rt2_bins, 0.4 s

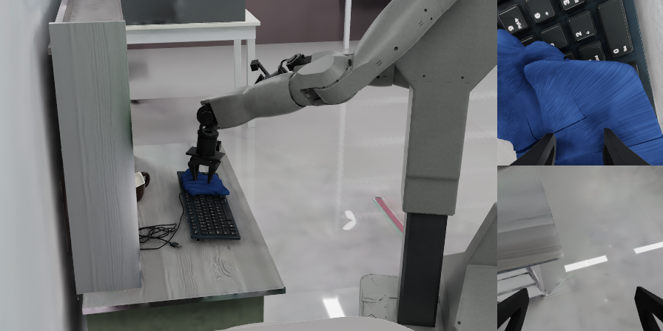R 605 -292 162, 80 -7 -60, 2 -99 15, 89. L 674 195 43, 12 5 -99, -99 6 -12, 37. Base. Camera 222 2105 879, 15 -92 -37, -99 -16 0

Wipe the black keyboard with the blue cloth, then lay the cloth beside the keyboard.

0 128 128 128 128 128 128 2 118 154 128 126 128 126 165 128 128 128
